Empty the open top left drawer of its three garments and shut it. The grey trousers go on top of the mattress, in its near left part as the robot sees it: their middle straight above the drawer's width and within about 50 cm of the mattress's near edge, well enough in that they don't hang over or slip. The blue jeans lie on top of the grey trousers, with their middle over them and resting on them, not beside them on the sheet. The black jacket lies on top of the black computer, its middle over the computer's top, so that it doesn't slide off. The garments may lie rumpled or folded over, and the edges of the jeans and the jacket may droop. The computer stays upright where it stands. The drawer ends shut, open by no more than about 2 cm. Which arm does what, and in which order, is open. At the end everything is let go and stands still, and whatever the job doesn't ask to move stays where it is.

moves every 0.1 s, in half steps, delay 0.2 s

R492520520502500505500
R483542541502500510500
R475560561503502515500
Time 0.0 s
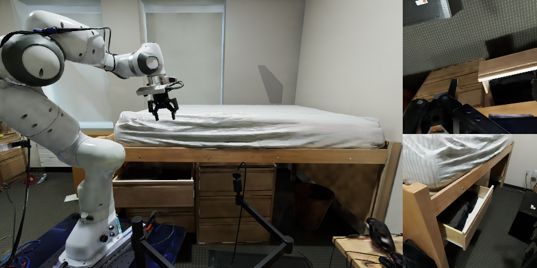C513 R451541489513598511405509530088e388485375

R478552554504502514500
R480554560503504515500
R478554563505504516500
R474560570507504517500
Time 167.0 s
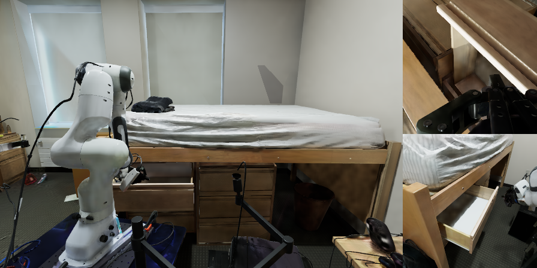C513 R412639532557553563436577494000e396492463

R465582524547494522500
R470578523541496521500
R476568519535496519500
R486552513525498513500
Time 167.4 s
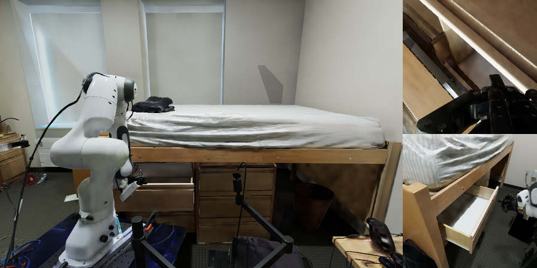C513 R407648536549542576429570507000e395502474

R492542511521500511500
R496534512520500508500
R497530510519500508500
R496530507517498507500
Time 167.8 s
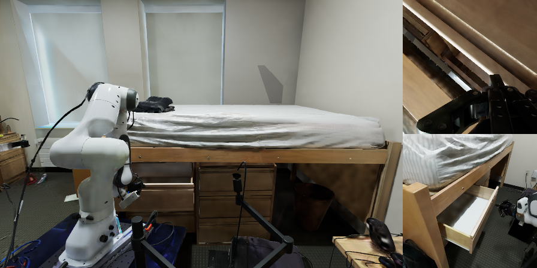C513 R405653538545536582424564514000e393512481

R497530505515498506500
R498530504515498506500
R498530504515500506500
R500524500512500504500
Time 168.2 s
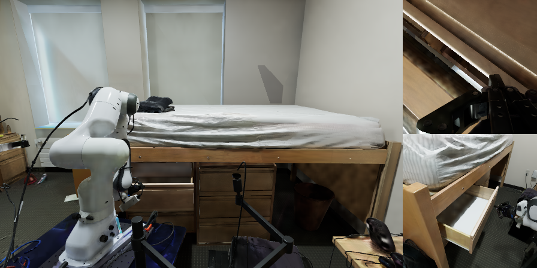C513 R403656539543531585422560517000e393517484

R501520498508500502500
R504514497
R505510498
R506508497
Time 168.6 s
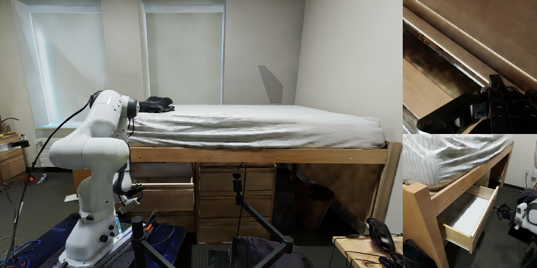C513 R403658540542529586421559519000e392520486

R506508497
R505508496
R502506496
R501504498
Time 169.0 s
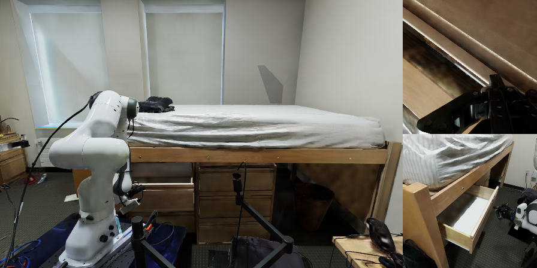C513 R403659540542528586421558520000e391521487

hold
hold
hold
hold
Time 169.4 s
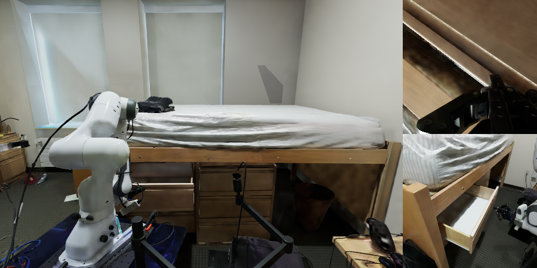C513 R403659540542528586421558520000e390523487

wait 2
R498502529504498500500
R496506559507496499500
R497508562507496499500
R495514574508494497500
R492518579506492497500
R491518581505492496500
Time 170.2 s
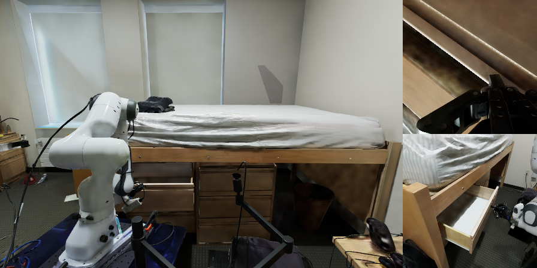C513 R403658547541523588421557522000e390524488

R489516598506490497500
R488514609506490497500e479534509
R485514614506490494500e475536509
R485514589503492495500
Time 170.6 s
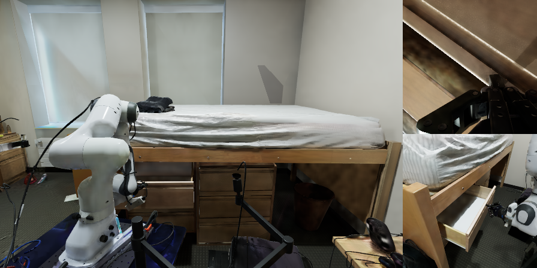C513 R403659558538519591420556522000e390528489

R485512589503492495500
R484514591503492495500
R486516599503490495500e477540508
R488516579501492494500e472534506
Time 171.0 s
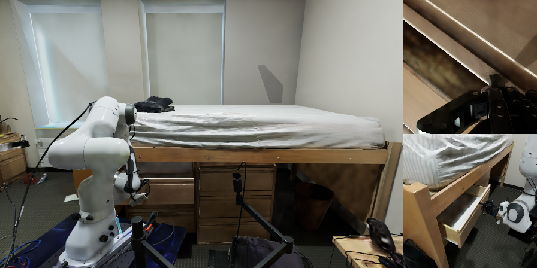C513 R402659570536514592420556522000e387532490

R486514587503490495500
R484514591503490495500
R485516601504490497500
R488516582502492496500e475544505
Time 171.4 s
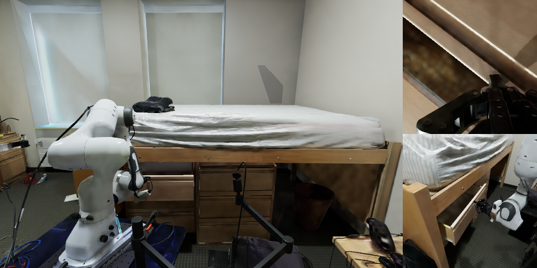C513 R401658582532510594421557521000e384536491

R486516587502492496500e470550505
R482516590504490497500
R479516600505490498500
R485516580504492500500
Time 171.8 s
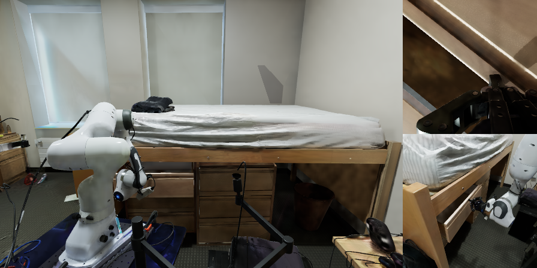C513 R400658594529507596421558520000e383541492

R485516585504492500500e478562502
R486518590503490499500e477570501
R483516600504490497500
R483516579503492499500
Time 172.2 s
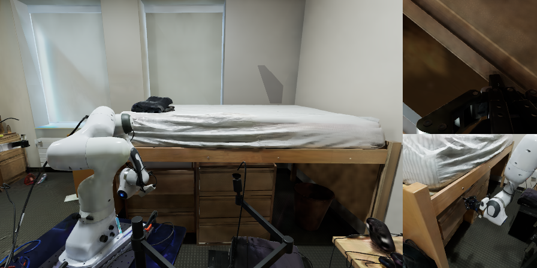C513 R399658605525503597421558519000e381548492

R483516584504492500500
R486518590504492500500e498588499
R487520597505490498500e504600497
R489520580503492499500
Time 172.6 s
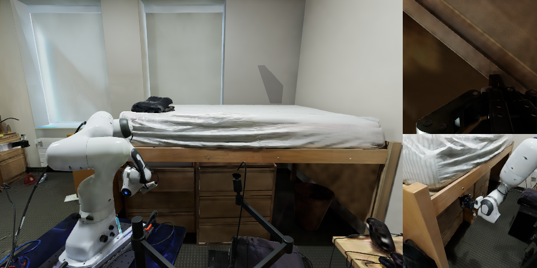C513 R397658616521500598421558517000e379556492

R488518575504494500500
R489520569502494501500
R493518564
R500516559502498501500e522586489
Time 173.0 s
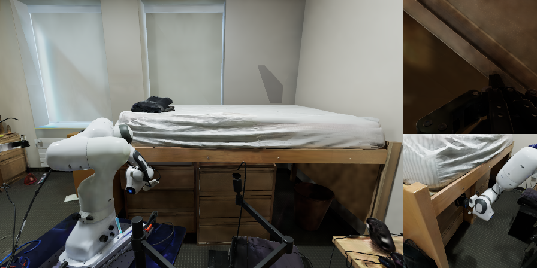C513 R395658627517497599421559515000e380565492

R506516544e516572491
R505516537
R499516531
R498516529499500502500
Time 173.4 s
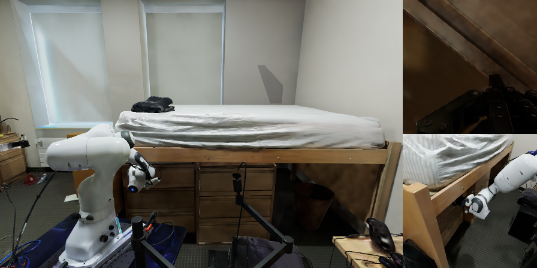C513 R395658633515495599421559515000e382573491

R503512529
R510510528
R513510527
R513510523
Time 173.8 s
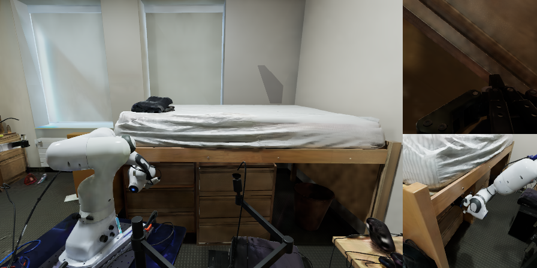C513 R393658637513494599420558514000e384578490

R511510517
R512510511
R512510507
R513510505498506499500
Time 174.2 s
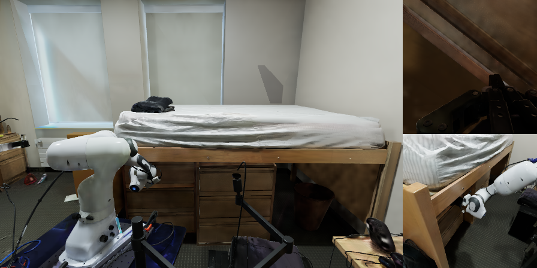C513 R393658639512494599419558513000e386582489

R515510506496506498500
R513508505
R510504503
R504502500
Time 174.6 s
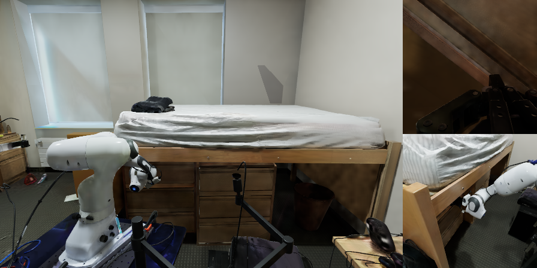C513 R394659639514495599420558514000e387584489

hold
hold
hold
hold
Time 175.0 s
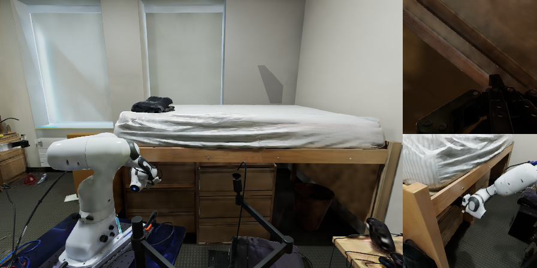C513 R395660640515495599420559515000e388585489

hold
hold
R502498474500500500514
R505498448497502501514
R503496425496504500533
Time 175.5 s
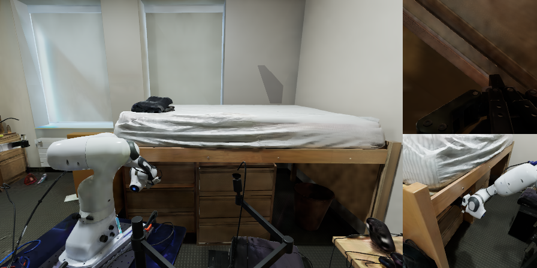C513 R395660639515495599420559515002e387583489

R503490409494506503524
R505482405494506503540
R509476410493506505540
R514472417495506504531
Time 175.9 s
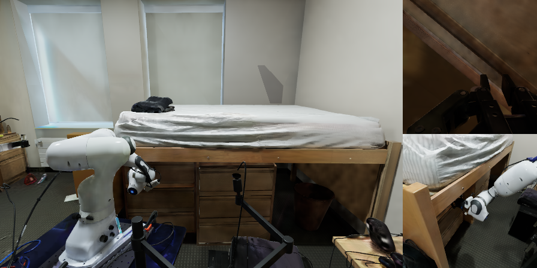C513 R394663631517497599421560515031e381576490

R516470436497504505522
R516470445500502504539
R514472451500502504529
R513474455500502504525
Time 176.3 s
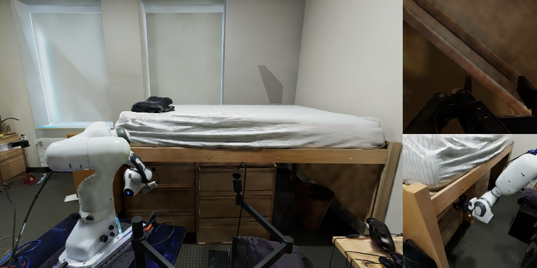C513 R395663623519501598421560515062e376566491

R511474458500502504520
R509474462503502504510
R508474463
R507474465
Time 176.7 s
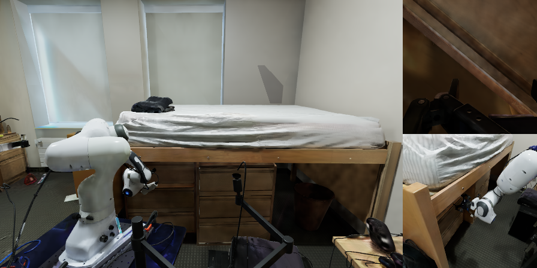C513 R396663619521503598421560515087e374562491

R506476467503500504500
R507474474
R506474480503500506500
R506472485504500505500
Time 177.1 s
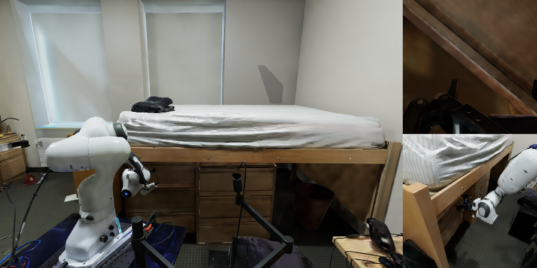C513 R396663616521503598422560515087e373561490

R506474485504500505500
R506476485504500505500
R505476487504500505500
R507480488
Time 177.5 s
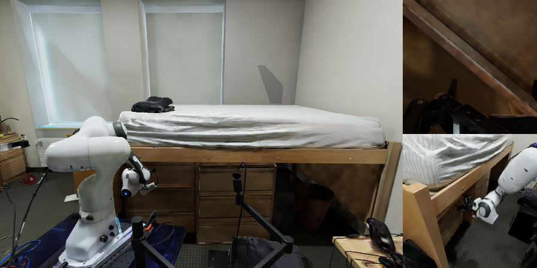C513 R396662615521503598421560515087e372559490

R506488489
R505496491
R504502493
R501504498
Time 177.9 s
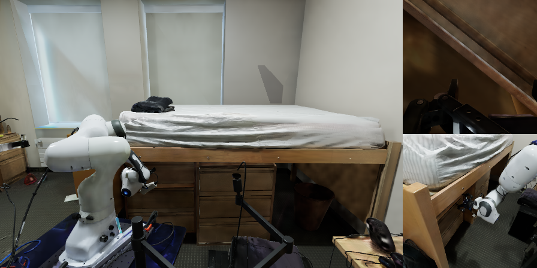C513 R396659614521502598420558516087e371557490

hold
R500502504
R500502504
R500502504
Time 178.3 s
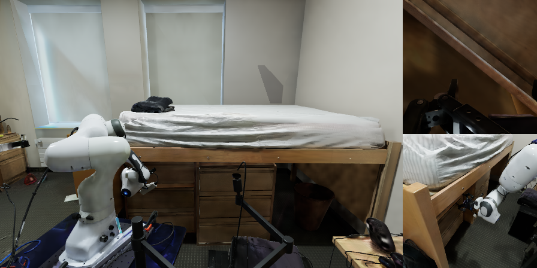C513 R396659614521502598420558516087e371556490

R500502504
R500502504
R500502504
R498502504
R498502504
R499502502
R499504502
R501504503
R502504501
R502504501
R502504501
R502504501
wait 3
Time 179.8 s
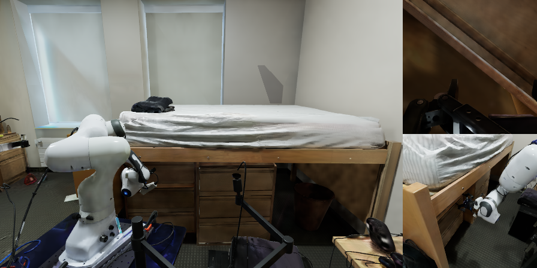C513 R396660614521502598420558516087e371557490

hold
hold
hold
hold
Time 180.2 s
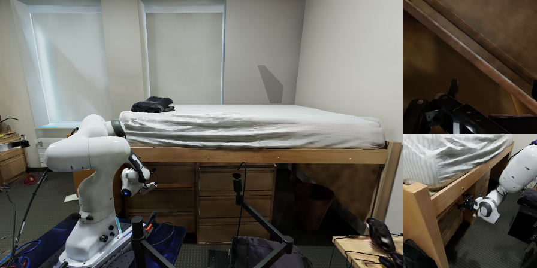C513 R397660614521502598420558516087e371557490

hold
hold
hold
hold
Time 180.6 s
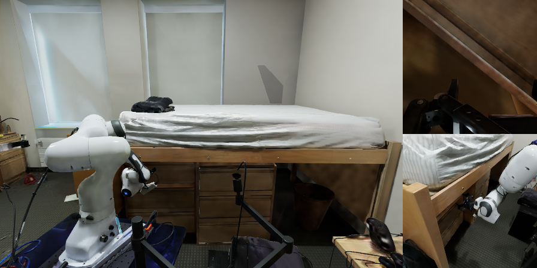C513 R397660614521502598420558516087e371557490

done
